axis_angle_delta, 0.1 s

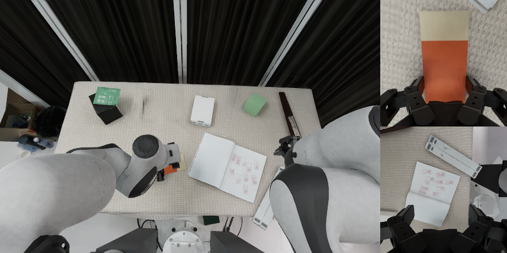R 331 -252 310, 0 1 -100, -100 3 0, 85. L 377 111 13, 1 0 -100, -96 -27 -1, 64. Camera 234 -2 863, 36 0 -93, 4 -100 2

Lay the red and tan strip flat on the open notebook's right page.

left position: -0.2 -0.4 2.5; rotation: -0.08 0.75 0.66 0.5; gripper: 2.4
